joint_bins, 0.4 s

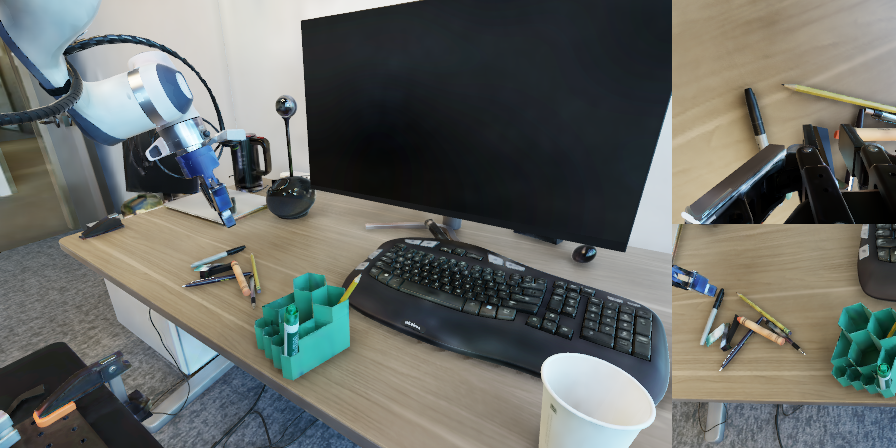R joints 19 51 15 -79 -37 123 -110, 662 324 103, 18 -25 -95, -33 -92 18, 24. Camera 258 -332 388, 70 60 -38, 64 -77 -4

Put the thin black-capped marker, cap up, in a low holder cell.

120 154 142 160 141 124 90 68
